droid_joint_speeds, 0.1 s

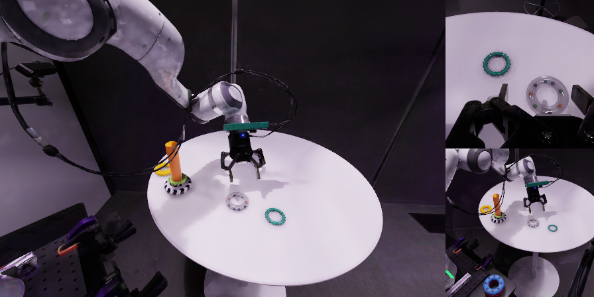R joints 2 50 -4 -79 -32 99 -39, 612 -149 86, -40 -57 -72, -81 59 -2, 84. Camera 254 -418 454, 60 63 -48, 72 -69 -1

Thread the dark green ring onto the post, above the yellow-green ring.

[-0.13, 0.04, -0.08, -0.01, -0.16, 0.23, -0.18, 0.00]
